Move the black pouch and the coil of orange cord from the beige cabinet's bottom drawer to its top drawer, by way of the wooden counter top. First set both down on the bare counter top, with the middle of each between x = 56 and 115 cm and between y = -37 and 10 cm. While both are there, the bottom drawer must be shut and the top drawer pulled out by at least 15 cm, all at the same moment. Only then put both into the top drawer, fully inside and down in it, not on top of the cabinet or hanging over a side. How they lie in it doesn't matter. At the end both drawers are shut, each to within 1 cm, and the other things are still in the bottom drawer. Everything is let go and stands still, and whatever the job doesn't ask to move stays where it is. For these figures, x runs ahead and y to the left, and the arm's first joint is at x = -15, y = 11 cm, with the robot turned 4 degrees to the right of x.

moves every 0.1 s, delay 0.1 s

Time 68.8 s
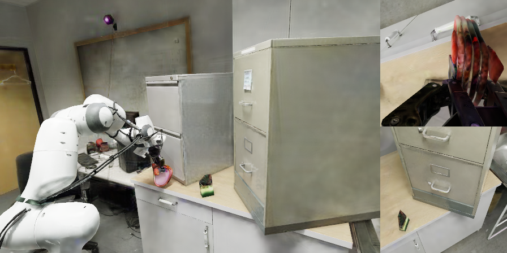C513 R452634535523597507440508580025e406529423

R560486449504496499490
R561486466508495498490
R559489482510494496490
R564489496513495494490
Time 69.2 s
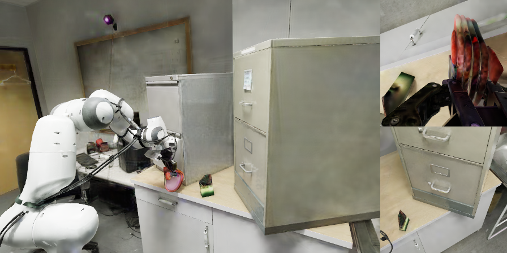C513 R471633521523597509439507579025e411524415

R557498501511495495490
R546508506510495496490
R528517507507496497490
R514521508505496497490
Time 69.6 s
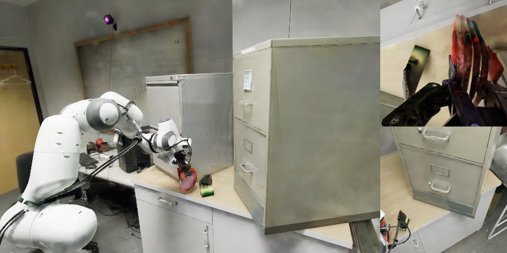C513 R490634521528594520438502579025e416526416

R502513507503496498490
R497503506502496499490
R495500501501497500490
R495500500500497500490
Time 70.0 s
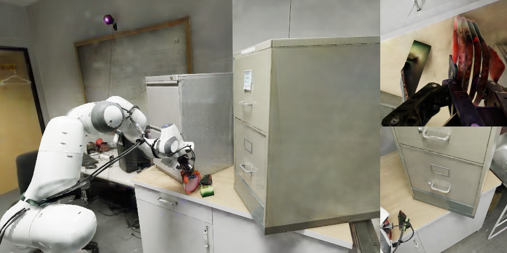C513 R494639523530593523438501578025e418528419

R495500500500497500490
R495500500500497500490
R495500500
R496500499
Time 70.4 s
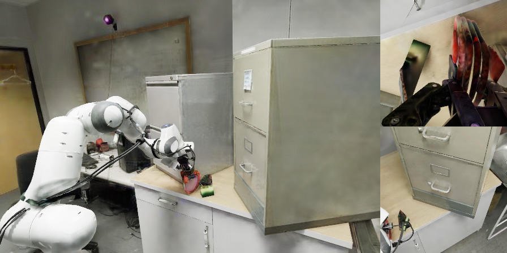C513 R493639523529593523437501577025e418528419

R497500499
R498500498
R498500497
R498500497
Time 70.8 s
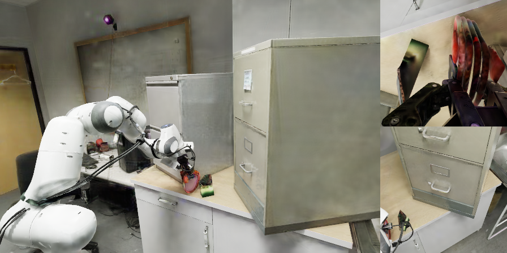C513 R493639523529593524436501576025e418528419

R498500497500500501531
R498500497500500501531
R498500497500500501531
R500499497500500500523
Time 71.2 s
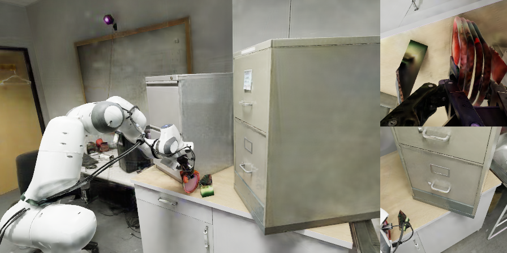C513 R492639523529593524436500577037e418528419

R501497498500500500514
R502496499500500500506
R501496499
R501497499
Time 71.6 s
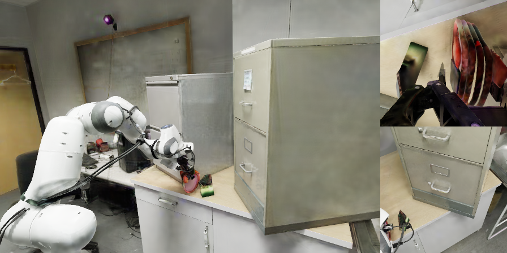C513 R492639523529593524436500577055e418528419

hold
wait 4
R497489497
R495478494
R494463491499498499500
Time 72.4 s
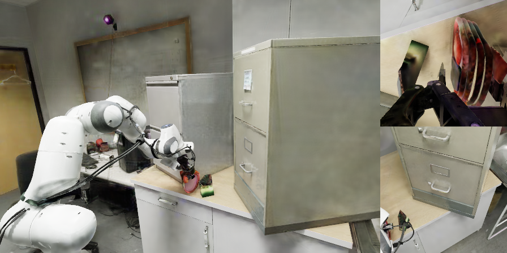C513 R492638523529593525436500576055e418527417

R495453487498496498500
R501441483497493495500
R508433480497491493500
R517428477496488491514
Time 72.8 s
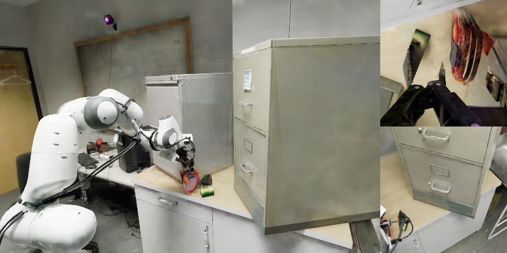C513 R492624521529592526432501573055e417522411

R523427476495486489514
R529429475494485486512
R534431475493484484500
R536433474491485482500
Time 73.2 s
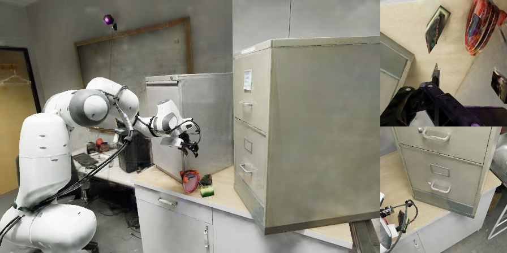C513 R498602515535589528423511562070e415516399

R538433473490485480500
R538433472489486479500
R538433470489487477500
R537433468488488476500
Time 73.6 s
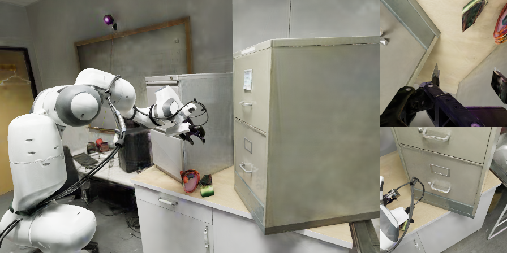C513 R509582507547584527418531547070e414513390

R537434467487489475500
R536434466485490474500
R537433465484490474500
R538433465483492473500
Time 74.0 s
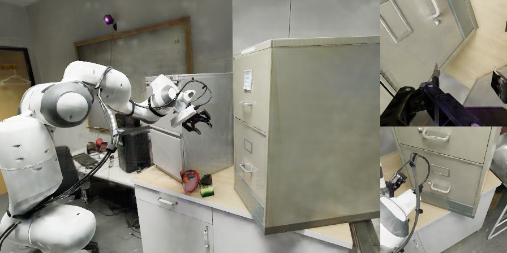C513 R519562496564573525423556531070e413511381

R539433466483493473500
R541434468482494472500
R543434470481495473500
R545442475482496475500
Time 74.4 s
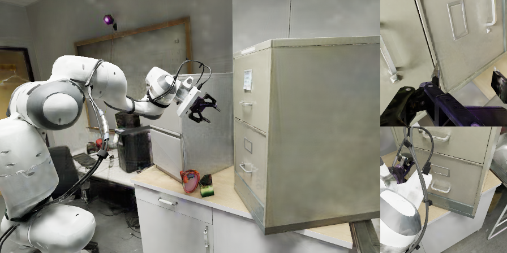C513 R529543485580557520440579513070e412510374

R546448480483498477500
R545464489487499482500
R544477498491499486500
R540490507495499490500
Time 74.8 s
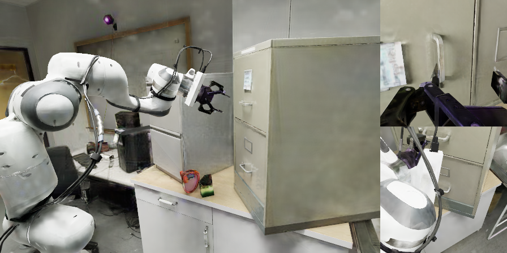C513 R540530476589543514456590498070e412510373

R537498514497499493500
R532501516498499495500
R529501517499499496500
R528500517500499496500
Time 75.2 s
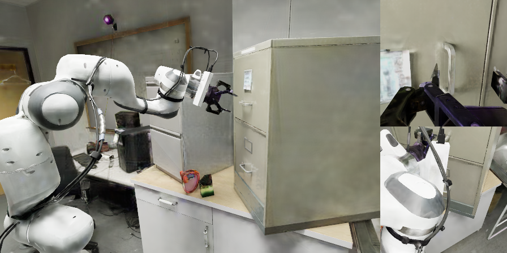C513 R548530475591540512460591495070e414510377

R527501517500499497500
R526501516
R526502517
R521500516
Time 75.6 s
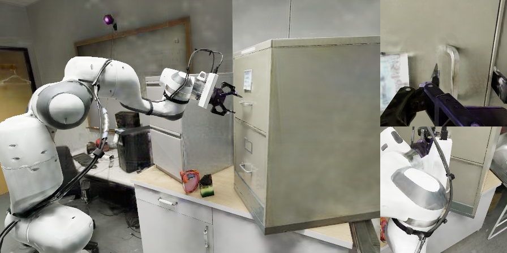C513 R554532476591540512461592494070e417511381

R516498515501499497500
R512496514501499497470
R509496513501499498470
R508495513501499498473
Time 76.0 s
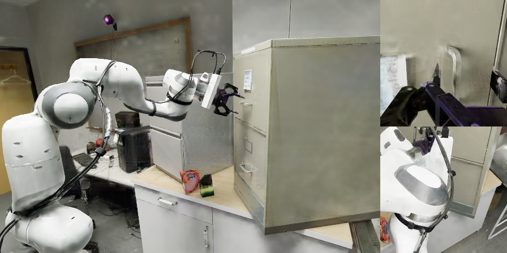C513 R556533476591539512461592494062e418512383

R508496512501499498482
R507497511501499498491
R506499508
R503500505
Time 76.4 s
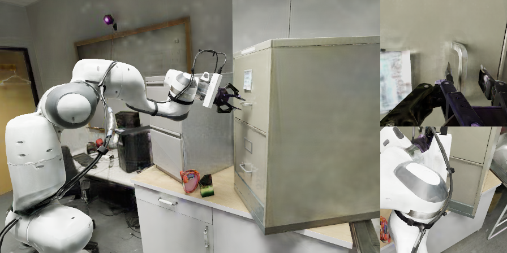C513 R557532479592538513462593494040e419513385

R501500502
hold
R498499499
R497500499
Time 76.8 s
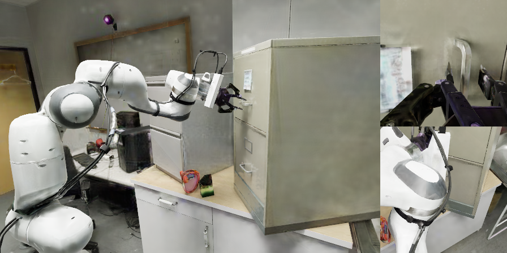C513 R559531480592537513463593494039e420513387

R497501499
R497501499500500500460
R498501498500500500460
R498501498500500500463
